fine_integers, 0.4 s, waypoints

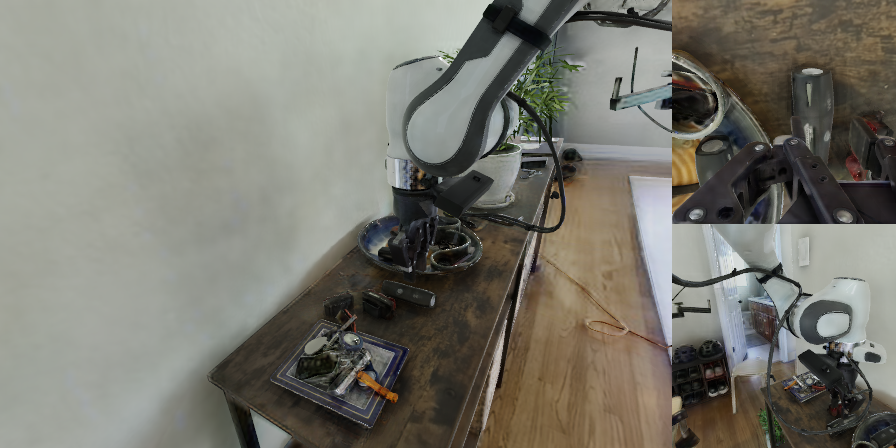R 575 -84 77, -2 0 -100, 9 100 0, 39. Camera 371 422 437, 54 -73 -43, -82 -56 -8
57547,-8355,7746,-1408,-31195,-58,3896

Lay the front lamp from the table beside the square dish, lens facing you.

56608,-8493,1901,-617,-31342,22,5438
